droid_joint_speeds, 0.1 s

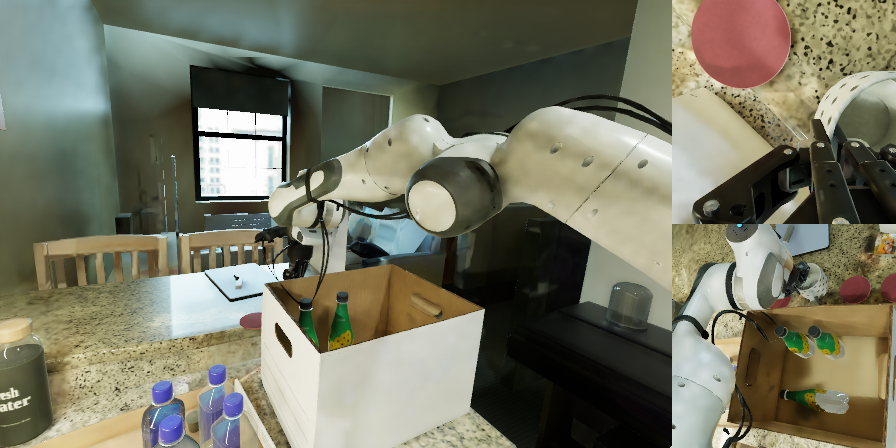R joints 21 60 -20 -57 27 121 135, 797 159 179, 11 12 -99, 71 -71 0, 7. Camera -7 479 549, 86 -48 -19, -48 -87 4

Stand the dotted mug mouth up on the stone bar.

[0.01, -0.01, 0.00, -0.02, 0.00, 0.01, 0.00, 1.00]
